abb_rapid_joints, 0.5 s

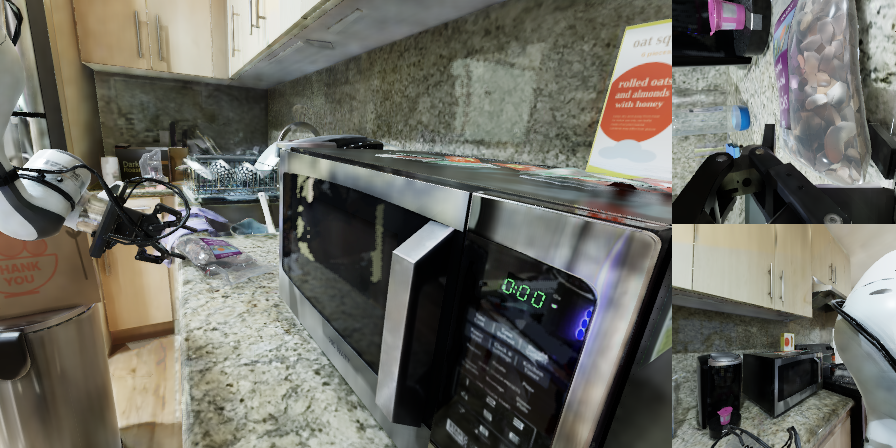R joints 26 35 18 -109 -99 113 45, 630 308 40, 81 -43 -39, -39 10 -92, 67. Camera 319 -456 321, 71 65 -27, 69 -73 6
MoveAbsJ [25.9,35.3,17.8,-108.5,-98.6,112.8,44.7], vmax, fine, tool0;
g_MoveTo 67.4;

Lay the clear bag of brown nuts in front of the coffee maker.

MoveAbsJ [19.2,29.4,22.8,-111.4,-86.5,123.9,39.5], vmax, fine, tool0;
g_MoveTo 67.3;
